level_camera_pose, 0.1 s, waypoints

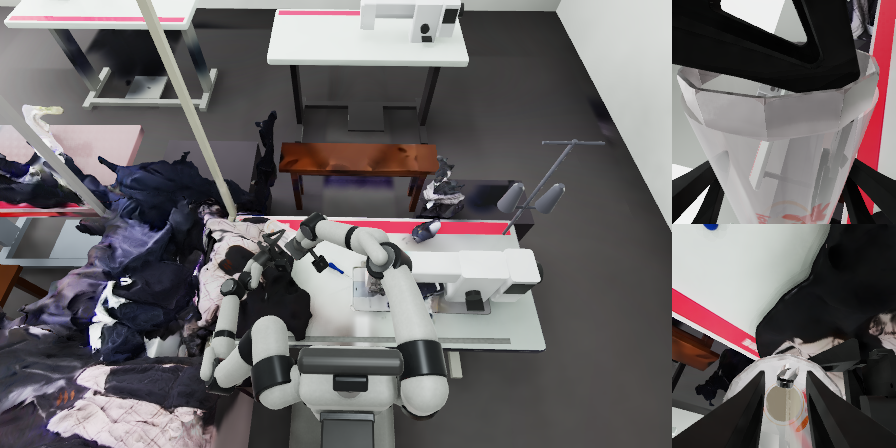R -129 1114 582, -22 94 25, -73 1 -69, 28. L -178 1128 629, 67 3 74, 27 92 -28, 72. Camera 1349, 0 85 52, 100 0 0
R468779396478594525427501431028 L455782407567503574527592472072

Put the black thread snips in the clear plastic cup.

R471776392478594525427501432030 L455782407567502574528592472068
